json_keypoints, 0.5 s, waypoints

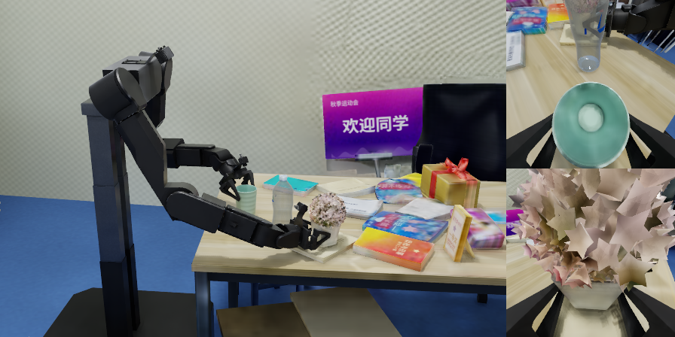R 608 -96 63, 81 57 -12, 57 -82 -1, 70. L 341 108 94, 60 -49 -63, -62 -78 0, 77. Camera 562 -1765 882, -10 93 -34, 99 10 0
{"right": {"points": [510.4, -164.1, 77.3, 582.4, -59.0, 63.1, 633.9, -133.0, 62.2]}, "left": {"points": [269.0, 166.3, 170.0, 311.2, 70.2, 94.4, 371.6, 145.8, 93.9]}}

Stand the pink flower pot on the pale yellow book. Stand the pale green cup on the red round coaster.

{"right": {"points": [511.0, -163.0, 78.3, 585.5, -62.5, 62.7, 630.3, -125.6, 62.6]}, "left": {"points": [263.3, 170.4, 167.7, 309.1, 81.5, 89.8, 360.6, 145.2, 90.5]}}
